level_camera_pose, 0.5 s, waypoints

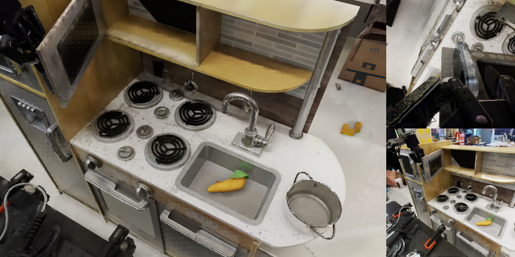R -309 416 545, 28 96 2, -4 -1 100, 38. Camera 832, 0 76 65, 100 0 0
R423604386528596502496499600038

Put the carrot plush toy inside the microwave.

R425581378529596501495500600038
